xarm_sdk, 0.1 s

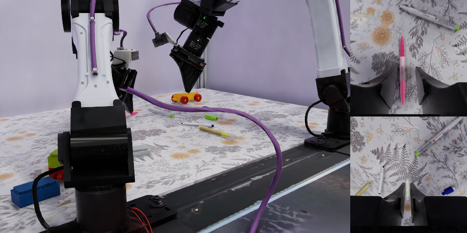R 384 -171 95, 32 37 -87, 74 -67 -1, 10. L 500 -38 37, 24 -75 -61, -95 -32 2, 33. Camera -381 498 258, 75 -62 -24, -63 -77 0
right.set_servo_cartesian([384.1, -170.6, 95.2, -179.4, -29.1, 47.6])
right.set_gripper_position(101)
left.set_servo_cartesian([500.3, -37.9, 37.1, 178.6, -52.1, -70.4])
left.set_gripper_position(326)

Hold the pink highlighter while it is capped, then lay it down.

right.set_servo_cartesian([370.6, -175.5, 102.9, -178.6, -28.2, 47.2])
right.set_gripper_position(0)
left.set_servo_cartesian([507.3, -40.4, 16.3, 179.4, -52.5, -70.5])
left.set_gripper_position(324)
